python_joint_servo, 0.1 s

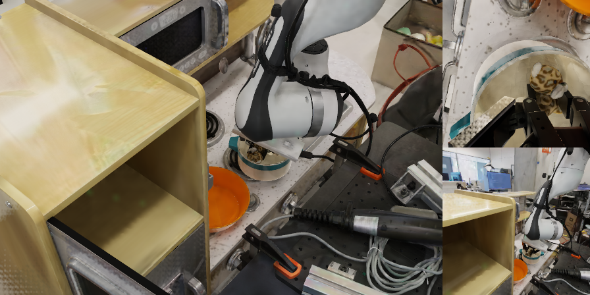R joints -19 56 9 -121 19 192 34, 549 -113 126, 27 1 -96, 89 37 25, 30. Camera 34 556 991, 48 -51 -71, -73 -68 0
arm.servo_j([-0.328, 0.976, 0.150, -2.109, 0.331, 3.356, 0.599])
arm.gripper.move(0.030)

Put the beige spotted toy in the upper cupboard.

arm.servo_j([-0.305, 0.738, 0.149, -2.332, 0.342, 3.339, 0.597])
arm.gripper.move(0.000)
